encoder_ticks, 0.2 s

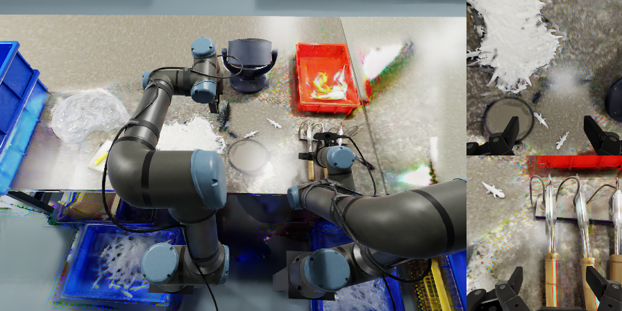R joints -75 -94 -147 -1 83 13, 463 -299 810, 50 -1 -87, -1 -100 0, 87. L joints -88 -106 -92 -66 84 -82, 623 112 948, 12 -8 -99, 99 -11 13, 88. Camera -80 20 1813, 47 2 -88, 4 -100 -1
1195,974,379,2035,2998,2201,87,1047,840,1000,1297,3001,1115,88

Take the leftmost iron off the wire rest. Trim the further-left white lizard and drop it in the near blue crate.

1195,974,379,2035,2998,2201,87,993,773,1023,1322,3014,960,88
